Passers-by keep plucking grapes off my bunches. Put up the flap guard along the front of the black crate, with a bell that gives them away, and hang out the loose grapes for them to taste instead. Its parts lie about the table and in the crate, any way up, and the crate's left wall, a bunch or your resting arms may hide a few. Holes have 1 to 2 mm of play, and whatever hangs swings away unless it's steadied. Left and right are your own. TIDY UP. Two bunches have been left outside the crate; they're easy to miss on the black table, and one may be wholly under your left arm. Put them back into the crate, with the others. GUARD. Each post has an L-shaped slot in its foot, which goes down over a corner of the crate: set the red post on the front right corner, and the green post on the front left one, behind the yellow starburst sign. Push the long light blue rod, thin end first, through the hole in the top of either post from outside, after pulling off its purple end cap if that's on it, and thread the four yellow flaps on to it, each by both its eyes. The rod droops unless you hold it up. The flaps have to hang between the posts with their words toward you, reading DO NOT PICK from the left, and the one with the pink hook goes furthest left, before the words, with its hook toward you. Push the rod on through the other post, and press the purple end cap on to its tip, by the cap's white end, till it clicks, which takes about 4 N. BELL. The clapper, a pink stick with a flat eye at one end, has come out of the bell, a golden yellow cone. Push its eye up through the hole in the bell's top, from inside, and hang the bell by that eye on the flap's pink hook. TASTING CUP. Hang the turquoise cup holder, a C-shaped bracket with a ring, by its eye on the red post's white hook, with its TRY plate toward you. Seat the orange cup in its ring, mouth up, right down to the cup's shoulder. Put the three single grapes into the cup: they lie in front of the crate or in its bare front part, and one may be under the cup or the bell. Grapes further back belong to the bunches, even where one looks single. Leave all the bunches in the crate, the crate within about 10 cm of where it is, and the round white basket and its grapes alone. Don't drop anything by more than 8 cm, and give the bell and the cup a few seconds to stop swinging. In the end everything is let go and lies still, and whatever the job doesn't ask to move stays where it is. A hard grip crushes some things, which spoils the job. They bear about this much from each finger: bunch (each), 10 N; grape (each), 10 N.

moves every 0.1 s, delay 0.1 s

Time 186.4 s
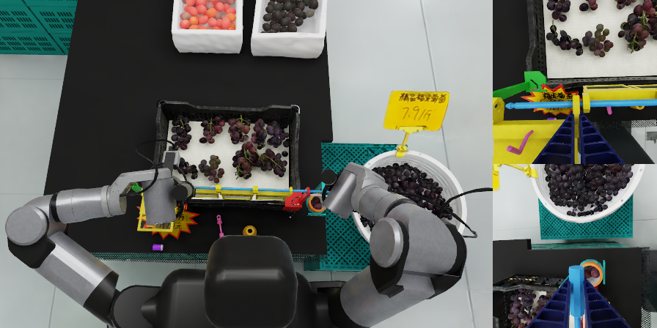C573 R581772310531593520496522402017e572650259 L454770311499595531600502496008e393699275

Re517505497 L512500500
Re519505497 L512500500
R498500500 L513500500
R495500500 L503500500
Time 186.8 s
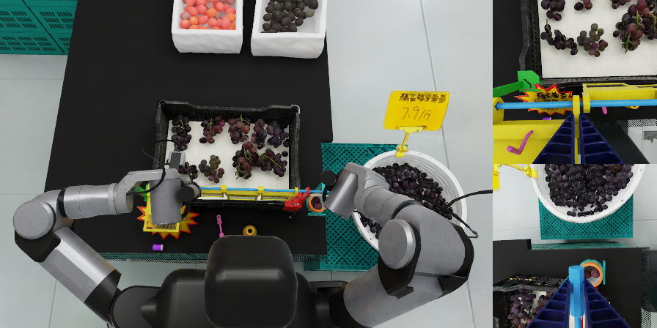C573 R581772310531593520496522402017e575651259 L458771310500595530600502496008e395700278

R492499500 L492500501
R490500500e506503502 L487500500
R492500500e509504502 L488501500
R496500499 L492501500
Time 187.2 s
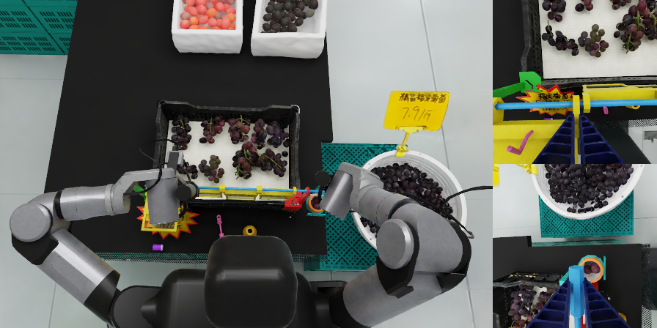C573 R577772310531593520496522403017e575651260 L456770311500595531600501496008e394699276

R497499500 L493501499
R496499500 L493501499
R496499500 L492501500
R498499500e511505501 L495501500
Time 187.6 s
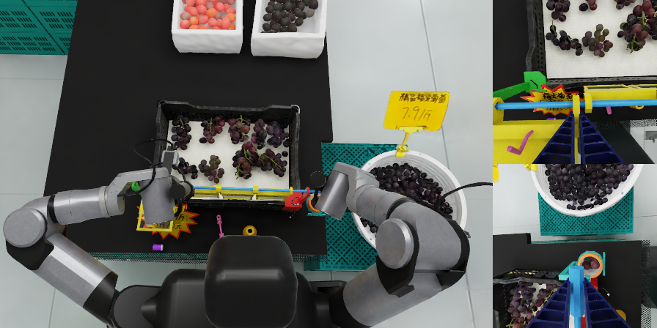C573 R574772310531593520496522402017e575651260 L453770311500595531600501496008e391699274

R498500500e513506501 L497500499
R497500500
R496499501
R498499500
